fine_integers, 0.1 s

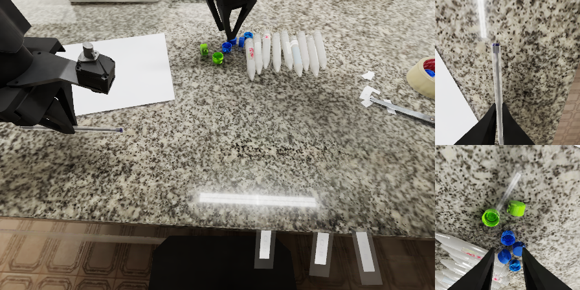R 604 10 45, 0 -1 -100, 88 48 0, 33. L 371 229 47, 0 0 -100, -100 3 0, 7. Base. Camera 220 27 258, 50 0 -87, 1 -100 1
60417,977,4516,16004,26953,-114,3330,37076,22933,4660,-21814,22558,-46,670,0,0,0

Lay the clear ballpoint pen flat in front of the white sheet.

60498,815,4331,15399,27133,-164,3458,37081,22941,4649,-21808,22557,-36,0,0,0,6
